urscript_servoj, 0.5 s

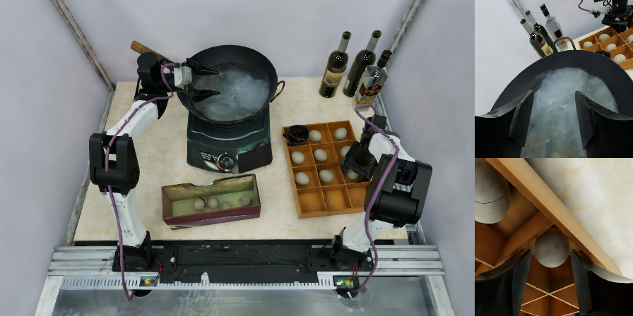R joints -17 96 59 -42 4 19, 281 -392 29, 16 -12 -98, -60 -80 0, 53. L joints -8 116 93 27 78 25, 485 71 286, 6 -100 2, -88 -6 -47, 58. Camera -154 -25 959, 48 3 -88, 0 -100 -4
servoj([-0.2944, 1.6708, 1.0220, -0.7268, 0.0721, 0.3322]) # right
rq_move(101) # right
servoj([-0.1361, 2.0333, 1.6278, 0.4749, 1.3634, 0.4288]) # left
rq_move(86) # left

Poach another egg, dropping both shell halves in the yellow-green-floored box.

servoj([-0.2944, 1.6698, 1.0200, -0.7292, 0.0724, 0.3382]) # right
rq_move(170) # right
rq_move(85) # left
